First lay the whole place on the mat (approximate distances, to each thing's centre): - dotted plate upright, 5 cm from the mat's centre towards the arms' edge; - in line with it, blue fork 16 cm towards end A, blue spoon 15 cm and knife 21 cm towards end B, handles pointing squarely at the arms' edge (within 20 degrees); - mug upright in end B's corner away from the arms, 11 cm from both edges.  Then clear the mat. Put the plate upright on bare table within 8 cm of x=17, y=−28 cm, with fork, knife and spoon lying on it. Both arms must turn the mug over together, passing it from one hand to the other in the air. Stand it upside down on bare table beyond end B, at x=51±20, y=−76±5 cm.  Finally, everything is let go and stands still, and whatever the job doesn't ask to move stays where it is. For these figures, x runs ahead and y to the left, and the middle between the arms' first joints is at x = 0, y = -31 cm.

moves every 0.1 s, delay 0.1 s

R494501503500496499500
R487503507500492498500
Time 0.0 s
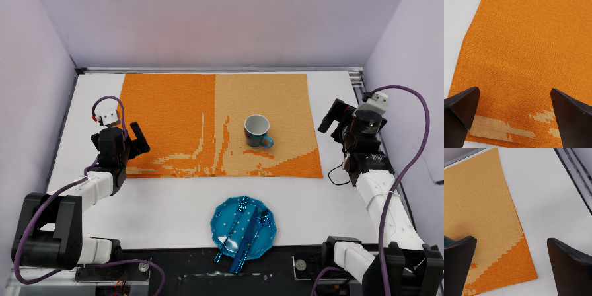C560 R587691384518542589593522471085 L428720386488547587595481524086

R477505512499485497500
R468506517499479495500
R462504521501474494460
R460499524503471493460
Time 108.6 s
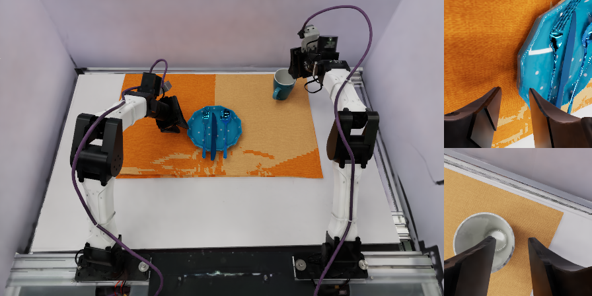C560 R566712459469556577593501536038 L468735409544582536586450509033

R498515506 L511505509503500499500
R497516505 L510504510503500499500
R497517504 L510505509
R497517503 L510506508
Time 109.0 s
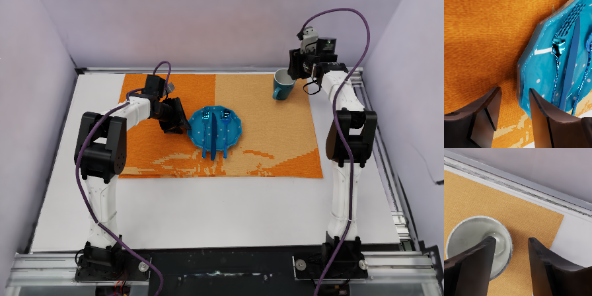C560 R566714461469555578593501536038 L470738410544582537586450508033

R498517503 L510507506
R498515502 L508504505
R498513501 L507502503
R497511501 L505502502
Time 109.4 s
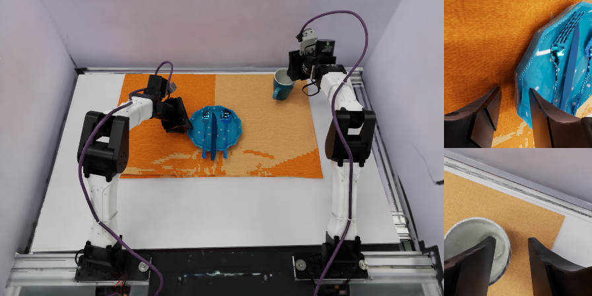C560 R566716461469554578593501536038 L471739412544581537586450507033

R498509500 L505503501
R497509500 L505503501
R498509500 L505503501
R498508500 L505503500
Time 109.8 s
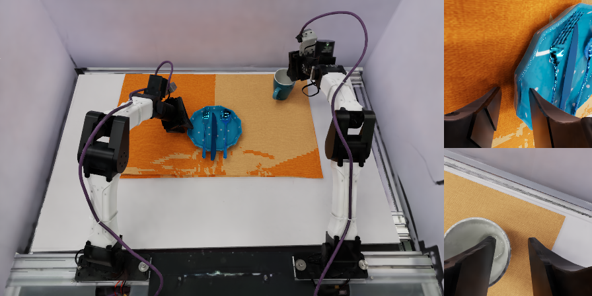C560 R566717461469554578593501536038 L471739412545581538586449507033

R500506500 L504503500
R500503500 L502503499
L500503498
L499503498
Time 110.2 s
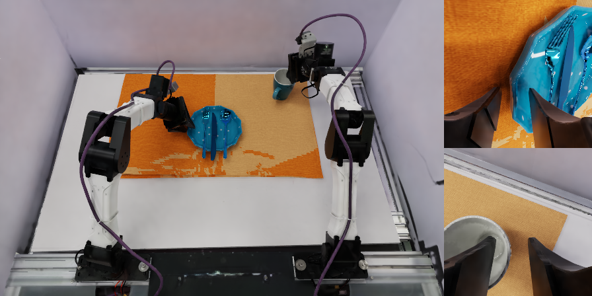C560 R566719461469555578593501536038 L473739413545581539586449506033

L499503498
L499503498
L499503498
L499502498
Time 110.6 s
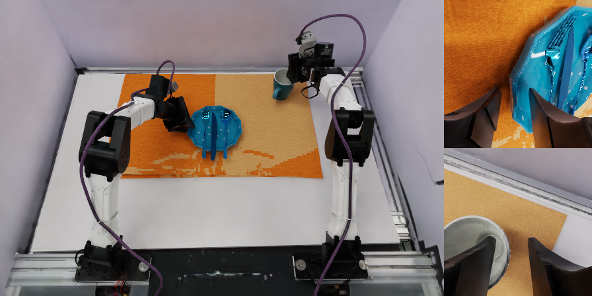C560 R566719461470555578593501536038 L473739413545581539586449507033

R499498500 L499502498
R499498500 L499502498
R499499500 L499502498
R499498500 L499502498
R499498500 L499502498
L499502498
L499502498
L499502498
L499502498
L499502498
L499502498
R499499500500500500461 L499502498499500501468
R499499500500500500461 L499502498499500501468
R499498500500500500475 L499500499500500500480
R502500500500500499492 L499498499500500501494
